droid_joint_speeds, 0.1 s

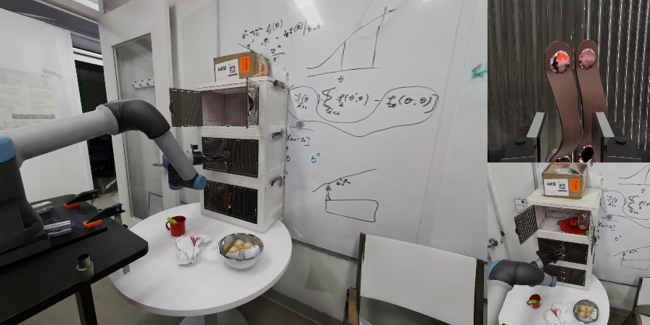R joints -174 -16 70 -234 -130 0, 825 62 416, 83 -56 0, -56 -83 0, 27. Camera -22 -668 609, 81 55 -20, 56 -83 0

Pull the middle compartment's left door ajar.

[-0.01, 0.03, -0.04, -0.02, 0.01, 0.00, 0.76]
